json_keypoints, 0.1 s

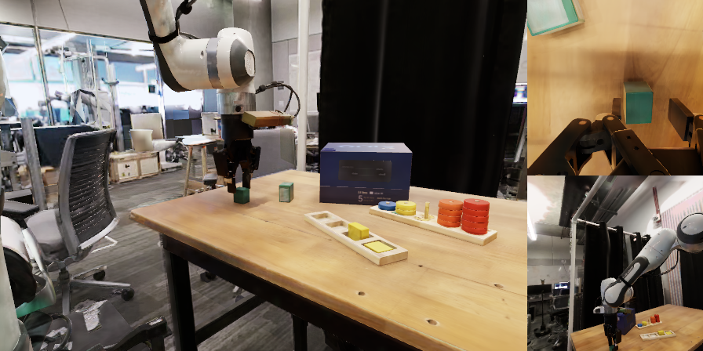R 500 309 39, -2 -3 -100, -98 -21 2, 45. Camera 59 -307 224, 63 75 -21, 76 -65 -3
{"arm": {"points": [502.2, 312.3, 158.6, 532.1, 316.0, 37.9, 468.5, 302.4, 39.3]}}

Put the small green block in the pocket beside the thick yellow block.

{"arm": {"points": [505.6, 310.4, 151.6, 536.7, 317.7, 31.5, 473.6, 302.7, 31.8]}}
